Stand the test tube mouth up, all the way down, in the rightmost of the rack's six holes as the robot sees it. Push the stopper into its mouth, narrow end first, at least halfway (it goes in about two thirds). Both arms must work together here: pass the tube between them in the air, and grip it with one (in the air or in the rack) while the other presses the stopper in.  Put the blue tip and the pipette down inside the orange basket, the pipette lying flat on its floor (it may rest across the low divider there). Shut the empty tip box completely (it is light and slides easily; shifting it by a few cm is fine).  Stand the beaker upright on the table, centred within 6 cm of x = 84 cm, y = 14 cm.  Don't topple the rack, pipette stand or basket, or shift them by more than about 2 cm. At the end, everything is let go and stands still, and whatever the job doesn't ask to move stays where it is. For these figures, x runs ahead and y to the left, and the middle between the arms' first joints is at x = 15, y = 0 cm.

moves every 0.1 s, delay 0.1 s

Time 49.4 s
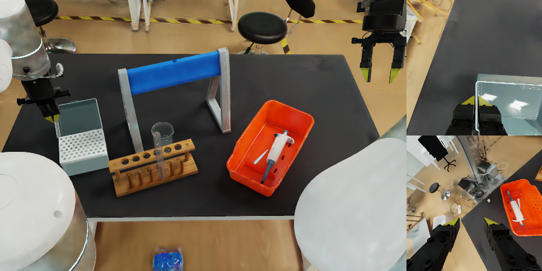C551 R605635401501579439424540551046e610526333 L393696422497600505595502530003e360584308

L505488487519501504498
L505490486519500505498
L505491486519500505498
L506492485518501504498
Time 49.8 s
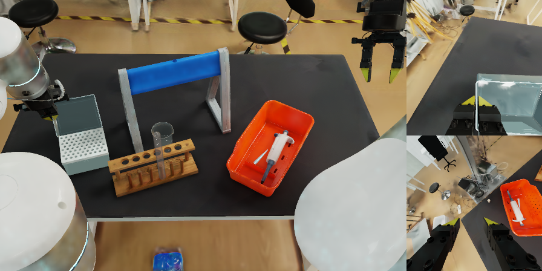C551 R605635401501579439424540551046e610526333 L394691420489593534595500530002e358584292

L505492485518501504498
L505493485519500504498
L505494486519500504498
L506494486519500504498
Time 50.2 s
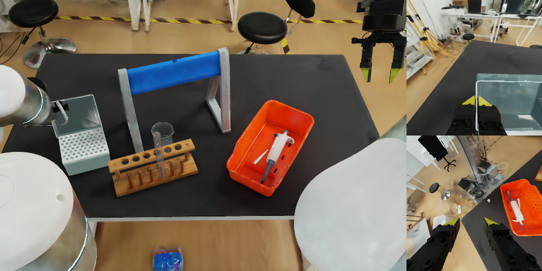C551 R605635401501579439424540551046e610526333 L395688416482579559595499530002e358587279

L505494486519500504499
L506493486519501504498
L505493486520500504498
L504494491512499502498e513545460
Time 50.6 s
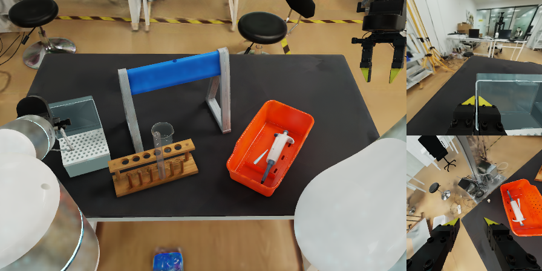C551 R605635401501579439424540551046e610526333 L396686412478558578596498528002e359598265

L502495496503499500498e508525479
L499495500493499497514
L498497500484500495513
L498499501481501496510
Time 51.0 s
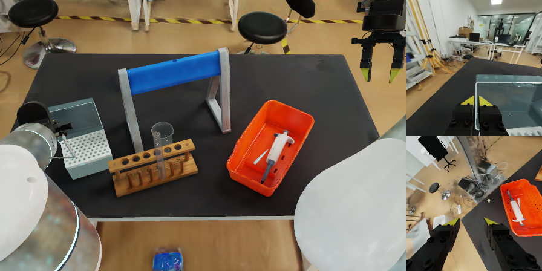C551 R605635401501579439424540551046e610526333 L398685409479560577596496529009e361603258

L499503501480501496500
L501504500480501495500
L499503500481501495500
L498503500489501497500
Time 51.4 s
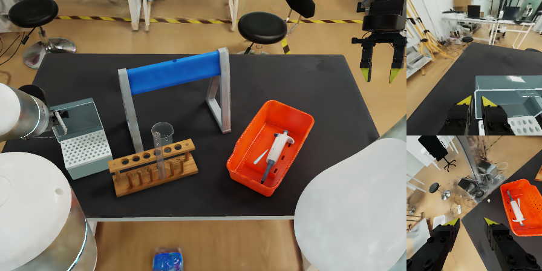C551 R605635401501579439424540551046e610526333 L398685409485581557596497529014e359587270

L498501501497500500500
L500502499499500500486
L500500500500500500486
L500500500500500500495
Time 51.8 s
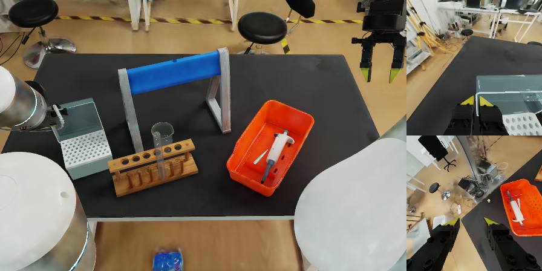C551 R605635401501579439424540551046e610526333 L397686409487584552596497529004e358583274

hold
hold
hold
L501499496508500502498
L502498491516500504498
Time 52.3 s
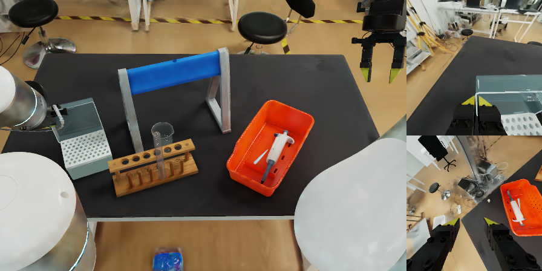C551 R605635401501579439424540551046e610526333 L397686410486583554596497529002e359584272

L506500485519500504498
L506500485519500504498
L506500486519500504498
L506501485519500504498
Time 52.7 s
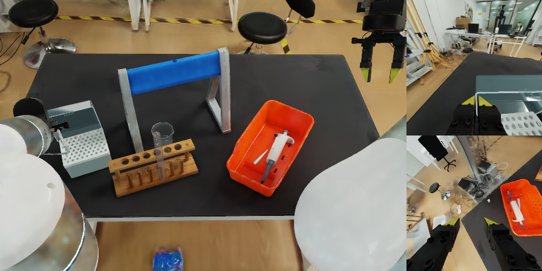C551 R605635401501579439424540551046e610526333 L398685406480564574596497527002e361594260

L504501489511499501498e516543463
L502500494503499499498e509522481
L501496494501499499540
L503493490500500500540
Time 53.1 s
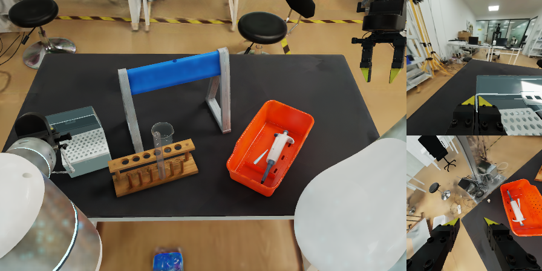C551 R605635401501579439424540551046e610526333 L399686402479553582596496528007e365607248

L504491487500500500532
L504491487500500500512e508498483
L505492486e509499482
L505492487
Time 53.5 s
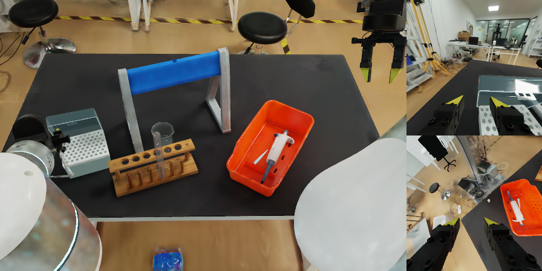C551 R605635401501579439424540551046e610526333 L400683398479553582596496528043e367606243

L504492489
L504493490
L503495492
L507480495492501498500
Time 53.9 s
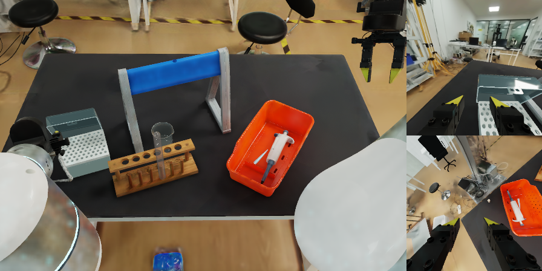C551 R605635401501579439424540551046e610526333 L401680394479553582596496528043e369602239

L511464497484501496500
L510470502490502499500e492439525
L509491501497502501500e496473515
L505504498
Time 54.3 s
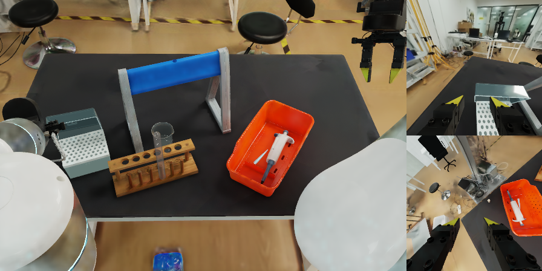C551 R605635401501579439424540551046e610526333 L403670393481564574596496529043e367585244

L502502499
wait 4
L500499501e499499502
L500498506498500499500e497493510
L499497512495500498500e493485522
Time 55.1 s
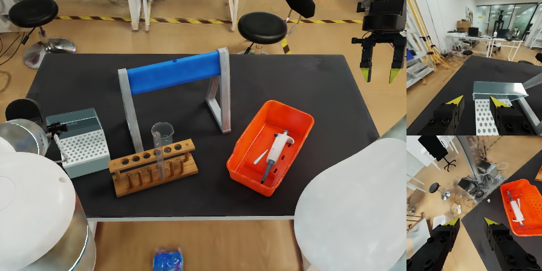C551 R605635401501579439424540551046e610526333 L404671393481565573596496528043e367583246

L498496518492500498500e491478533
L498496522490499498500e491471542
L502495526489500498500e493466550
L506494528487500498500e496463557
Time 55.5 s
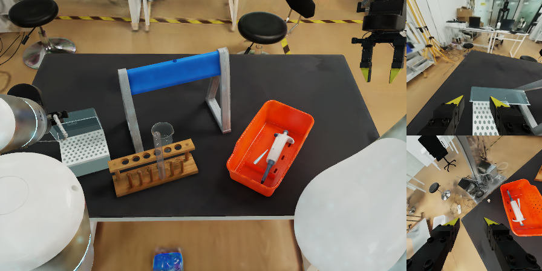C551 R605635401501579439424540551046e610526333 L404670399483575564595495530043e364574259

L509496528486500498500e501462560
L513496527486500498500e506462562
L515499524485500498500e510464560
L517500522486500498500e514468557
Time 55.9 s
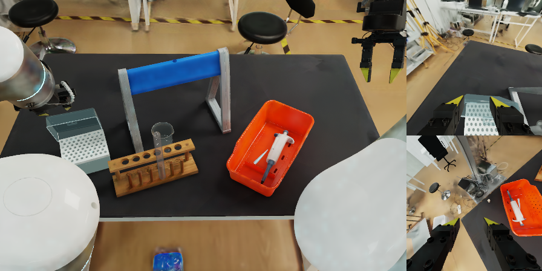C551 R605635401501579439424540551046e610526333 L408668408487587547594497533043e365559280

L518501519488499498500e515473552
L517502515489500499500e515478543
L514502511492500500500e513484533
L508501508496500500500e509491520
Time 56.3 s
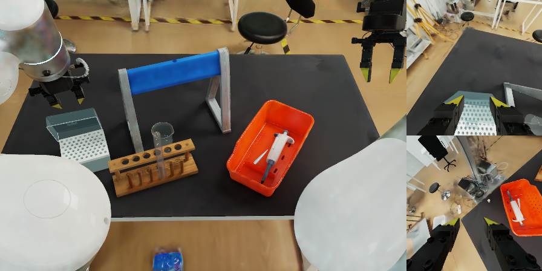C551 R605635401501579439424540551046e610526333 L415669414489594531594499534043e370549298

L503500504e504496508
hold
hold
hold
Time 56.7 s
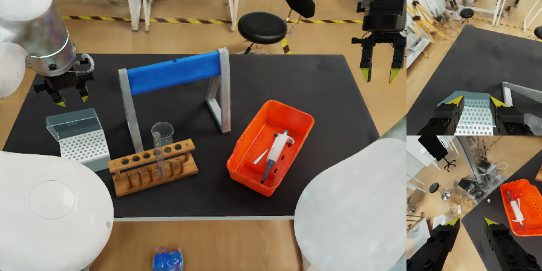C551 R605635401501579439424540551046e610526333 L417669415489595529594500534043e372547303

hold
L499506501
L499512501
L500515501
L500515501
L500516501
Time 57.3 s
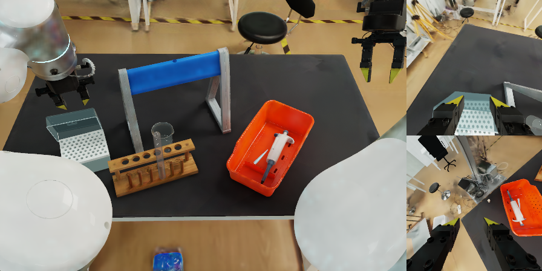C551 R605635401501579439424540551046e610526333 L416673416489595529594500534043e371549305

L500514500
L502509494
L504504489
L505504485
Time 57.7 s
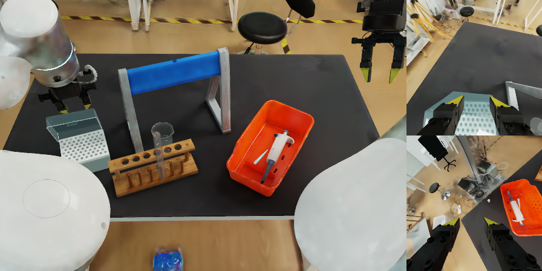C551 R605635401501579439424540551046e610526333 L417677415489595529594500534043e370551306

L505503484
L505503484
L506504485
L506506485
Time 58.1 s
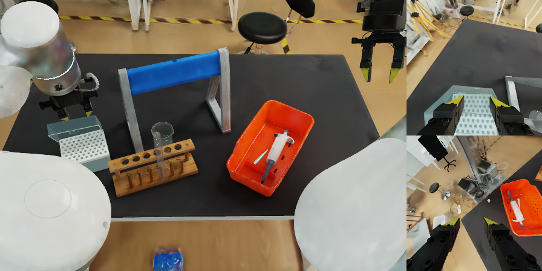C551 R605635401501579439424540551046e610526333 L418678409489595529594500534043e370550304

L506506485
L505505486
L504506487
L504508487
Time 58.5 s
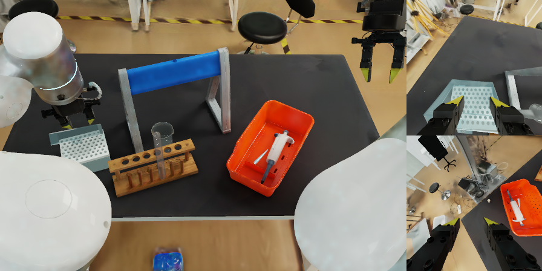C551 R605635401501579439424540551046e610526333 L420680404489595529594500534043e370549303

L504510487
L505509488
L505509490
L504509492
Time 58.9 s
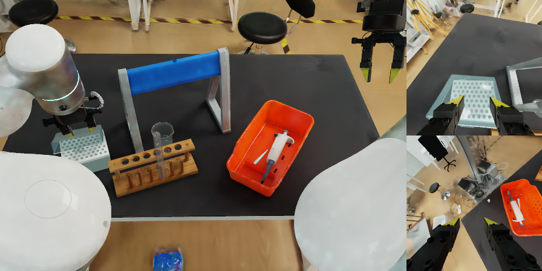C551 R605635401501579439424540551046e610526333 L421683400489595529594501535043e370550302

L504509492
L504508493
L504507494
L504506495
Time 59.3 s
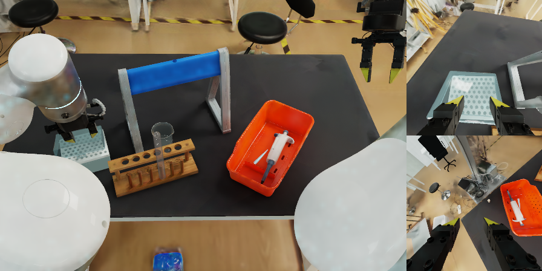C551 R605635401501579439424540551046e610526333 L422687398489595529594501535043e370551303

L503504496
L503504497
L502505498
L502506498
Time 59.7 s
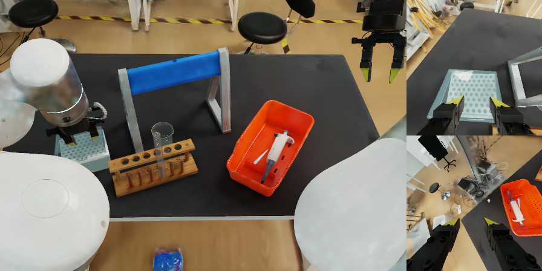C551 R605635401501579439424540551046e610526333 L423688397489595529594501534043e369551303

L501505498
L501505499
L501505499
L501505499e495509498
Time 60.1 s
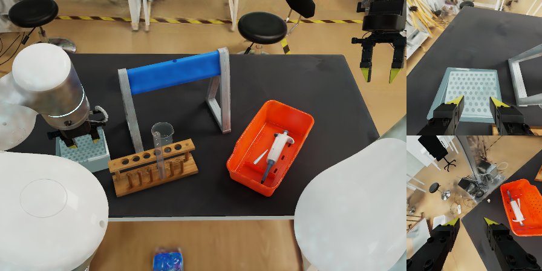C551 R605635401501579439424540551046e610526333 L423690396489595529594500534043e369553304

L501504499e495509497
L501503500
L501503500
L500504499
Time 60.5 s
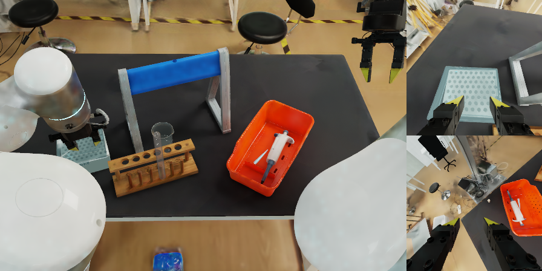C551 R605635401501579439424540551046e610526333 L423692395489595529594500534043e368555304

L500504499
L500504499
L501503500e496508497
L501502500e496507496
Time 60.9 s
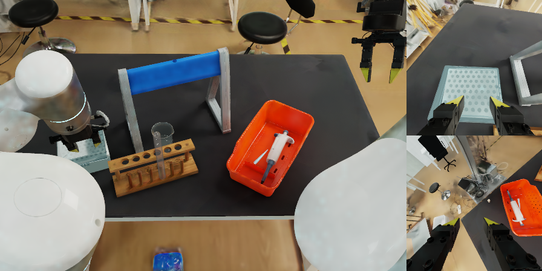C551 R605635401501579439424540551046e610526333 L423693395489595529594500534043e367556304

hold
hold
hold
L501486499499500499500
L502471498
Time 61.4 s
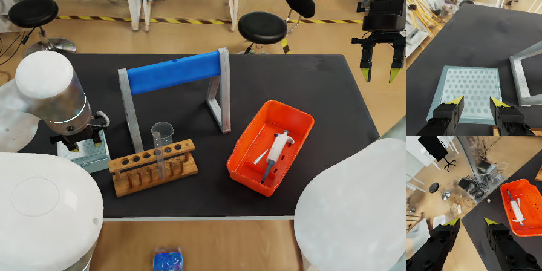C551 R605635401501579439424540551046e610526333 L424693395489595529594500534044e367557302

L506455498499496494500
L513449496497494489500
L514446496496492486500
L515444496497492485500
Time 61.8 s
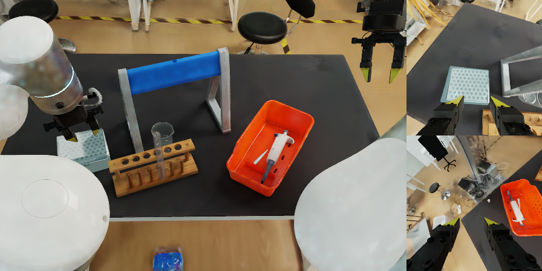C551 R605635401501579439424540551046e610526333 L427677393499597523591492540044e369550292

L515443495497491485500
L515443495496491485500
L516442496496492485500
L516442496497492485500
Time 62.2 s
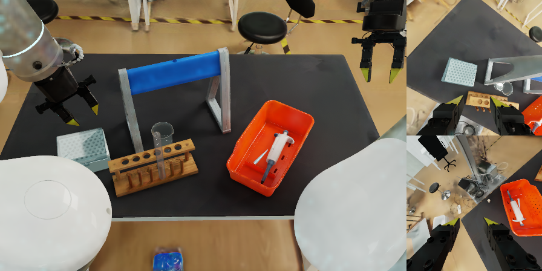C551 R605635401501579439424540551046e610526333 L434655391518597517582476552044e371548276

L515442496497492485500
L515443496497493485500
L515442496497492485505
L515443496496492485505
